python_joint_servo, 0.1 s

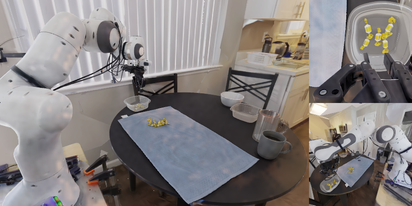R joints 36 47 6 -70 -5 116 39, 584 472 137, 1 -2 -100, -7 100 -2, 31. Camera 58 -499 528, 51 76 -40, 83 -55 0
arm.servo_j([0.622, 0.812, 0.098, -1.223, -0.094, 2.026, 0.677])
arm.gripper.move(0.031)

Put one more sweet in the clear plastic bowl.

arm.servo_j([0.618, 0.865, 0.097, -1.112, -0.066, 1.971, 0.723])
